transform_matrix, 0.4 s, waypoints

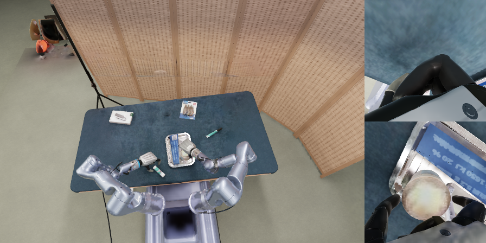R 357 -69 70, -1 1 -100, 80 60 0, 82, tips 15 81 130, 7 147 142, -6 83 88, -24 75 84, -40 78 72. L 280 149 25, -29 -30 -91, 71 -70 0, 50, tips -17 88 124, -6 129 144, 6 79 94, 21 77 76, 36 81 62. Camera -162 -35 1337, 52 -1 -85, -5 -100 -2
right matrix: -0.595 0.804 -0.009 0.357 0.804 0.595 0.007 -0.069 0.011 -0.003 -1.000 0.070; gripper: 0.082; thumb: 0.015 0.081 0.130; index: 0.007 0.147 0.142; middle: -0.006 0.083 0.088; ring: -0.024 0.075 0.084; little: -0.040 0.078 0.072
left matrix: 0.635 0.714 -0.295 0.280 0.649 -0.700 -0.299 0.149 -0.420 -0.001 -0.908 0.025; gripper: 0.050; thumb: -0.017 0.088 0.124; index: -0.006 0.129 0.144; middle: 0.006 0.079 0.094; ring: 0.021 0.077 0.076; little: 0.036 0.081 0.062

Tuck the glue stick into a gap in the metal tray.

right matrix: -0.595 0.804 -0.010 0.357 0.804 0.595 0.006 -0.071 0.011 -0.004 -1.000 0.106; gripper: 0.089; thumb: 0.015 0.081 0.129; index: 0.007 0.146 0.142
left matrix: 0.639 0.710 -0.295 0.279 0.645 -0.704 -0.298 0.149 -0.419 0.000 -0.908 0.011; gripper: 0.011; thumb: -0.017 0.094 0.114; index: -0.005 0.117 0.142
